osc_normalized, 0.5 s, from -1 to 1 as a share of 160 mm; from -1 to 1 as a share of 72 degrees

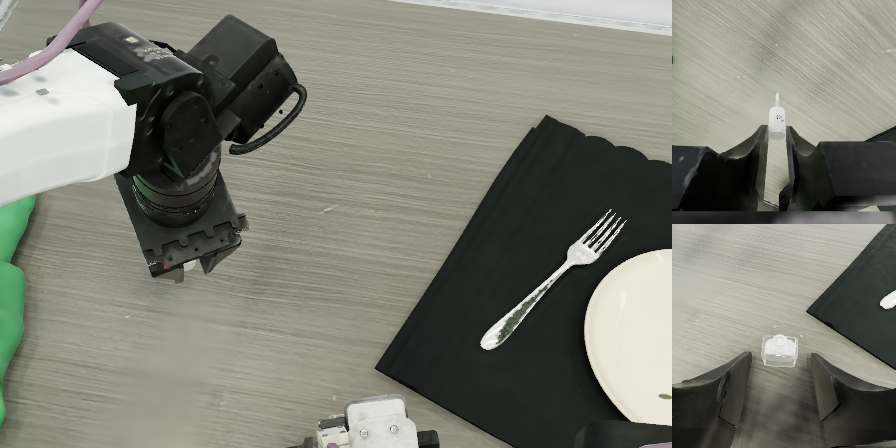R 175 48 18, 93 31 -20, 32 -95 3, 59. L 273 205 107, 35 25 -90, 59 -81 0, 15. Camera -115 8 717, 58 11 -81, 19 -98 0

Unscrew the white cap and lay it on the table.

[-0.006, -0.193, 0.376, -0.048, 0.109, 0.103, -0.33, 0.066, 0.272, -0.205, 0.148, -0.217, -0.024, 1.00]
